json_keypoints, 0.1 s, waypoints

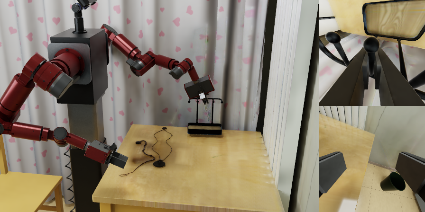R 286 -441 172, 92 -2 -39, 10 -95 28, 78. L 625 263 200, 38 31 -87, -92 2 -40, 6. Camera 566 -1712 883, -10 93 -34, 99 10 0
{"right": {"points": [175.3, -438.4, 219.0, 281.0, -394.4, 158.4, 290.6, -487.5, 186.1]}, "left": {"points": [579.1, 225.9, 304.2, 612.8, 263.1, 194.4, 636.9, 262.7, 204.8]}}

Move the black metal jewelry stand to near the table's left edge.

{"left": {"points": [578.8, 225.8, 300.8, 615.3, 263.2, 192.3, 633.6, 262.8, 200.2]}}
